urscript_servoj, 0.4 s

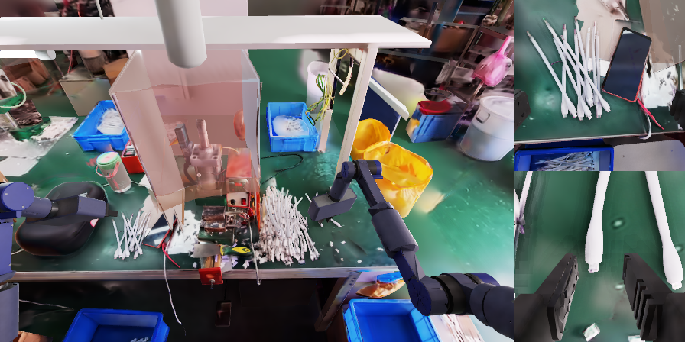R joints -47 92 87 -56 2 86 -14, 636 -264 38, 11 3 -99, 29 -96 0, 26. L joints 49 90 -94 -96 -12 102 -6, 547 459 202, 50 -21 -84, 0 -97 24, 82. Base. Camera 87 0 793, 74 -2 -67, -2 -100 0
servoj([-0.8285, 1.5999, 1.5255, -0.9722, 0.0303, 1.5060, -0.2456]) # right
rq_move(175) # right
servoj([0.8489, 1.5669, -1.6369, -1.6835, -0.2135, 1.7785, -0.1064]) # left
rq_move(0) # left
set_base([0.000, 0.000, 0.0000])

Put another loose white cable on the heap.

servoj([-0.8247, 1.6041, 1.5241, -0.9601, 0.0247, 1.4877, -0.2235]) # right
rq_move(173) # right
